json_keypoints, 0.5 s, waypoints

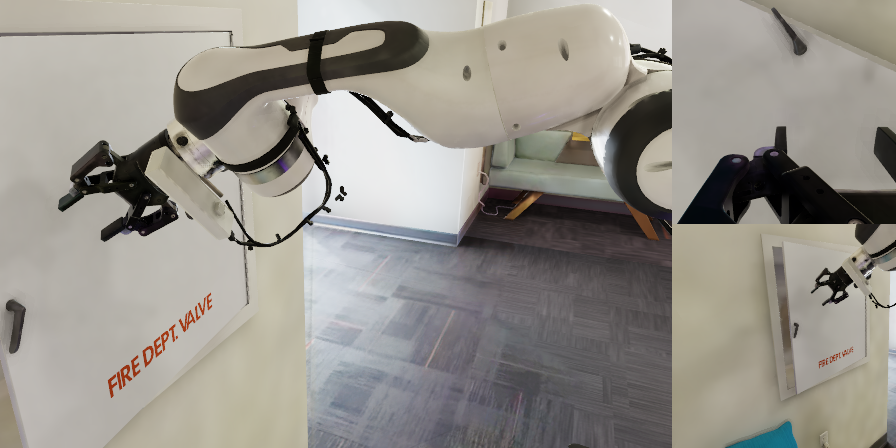R 809 187 466, 71 45 -54, 20 61 77, 66. Camera 203 613 706, 44 -83 -35, -88 -47 0
{"arm": {"points": [723.8, 133.2, 530.9, 800.7, 161.0, 433.1, 817.8, 213.3, 499.4]}}

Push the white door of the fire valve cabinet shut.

{"arm": {"points": [699.9, 135.6, 552.7, 772.4, 158.6, 445.3, 791.3, 226.7, 527.0]}}
